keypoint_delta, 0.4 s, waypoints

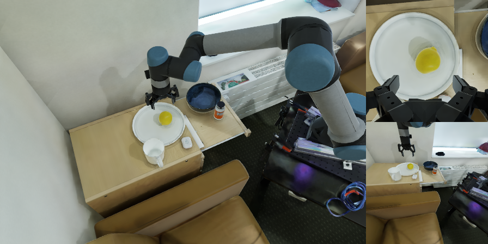R -90 851 648, 0 100 1, 94 0 35, 85. Camera 1042, 0 84 55, 100 0 0

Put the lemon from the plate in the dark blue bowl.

R502615507500501501500501501
